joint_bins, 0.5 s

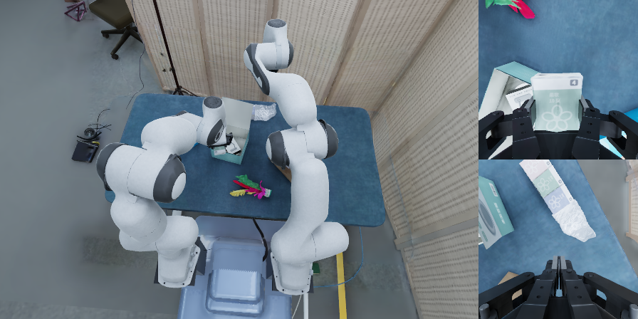R joints 13 38 -4 -64 3 102 -93, 728 -112 291, 0 0 -100, 84 -54 0, 1. L joints 6 0 -24 -141 1 143 104, 458 104 162, 2 0 -100, -21 98 -1, 44. Camera -180 -25 1255, 46 2 -89, 6 -100 0

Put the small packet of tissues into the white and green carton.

128 128 128 128 128 128 128 1 122 152 130 159 140 119 110 13
